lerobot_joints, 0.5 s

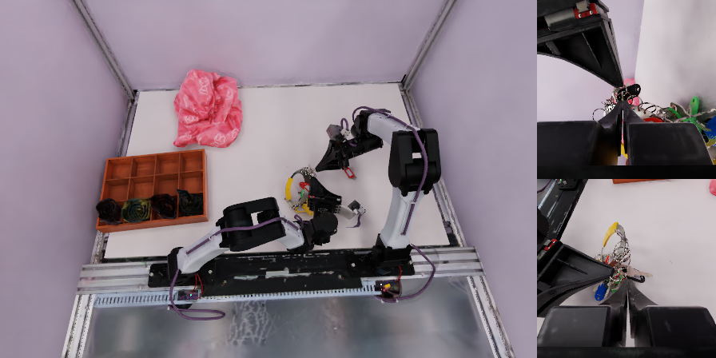R joints 3 117 81 -83 -72 -112, 297 -136 109, -21 94 -27, 97 18 -13, 3. L joints -79 135 67 65 -66 83, 257 -121 94, 97 -23 -2, -4 -8 -100, 2. Camera -177 47 947, 47 -2 -89, -5 -100 0
{"right_j1.pos": 3.4, "right_j2.pos": 117.0, "right_j3.pos": 80.6, "right_j4.pos": -82.9, "right_j5.pos": -71.6, "right_j6.pos": -112.5, "right_grip.pos": 3, "left_j1.pos": -78.6, "left_j2.pos": 134.6, "left_j3.pos": 67.5, "left_j4.pos": 65.2, "left_j5.pos": -65.7, "left_j6.pos": 83.3, "left_grip.pos": 2}

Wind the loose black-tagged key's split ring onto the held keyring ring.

{"right_j1.pos": 2.2, "right_j2.pos": 116.6, "right_j3.pos": 82.4, "right_j4.pos": -84.0, "right_j5.pos": -69.1, "right_j6.pos": -112.9, "right_grip.pos": 0, "left_j1.pos": -78.6, "left_j2.pos": 134.9, "left_j3.pos": 67.5, "left_j4.pos": 64.5, "left_j5.pos": -66.3, "left_j6.pos": 83.0, "left_grip.pos": 0}
